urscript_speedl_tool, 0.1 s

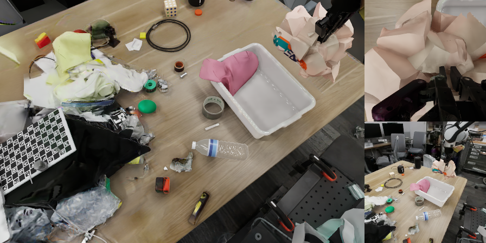R 429 528 549, 0 100 -1, -87 0 -49, 9. Camera 826, 0 89 45, 100 0 0

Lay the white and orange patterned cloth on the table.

speedl(in_tool([0.005, -0.112, 0.001, 0.00, 0.00, 0.00]), a=5)
rq_move(255)
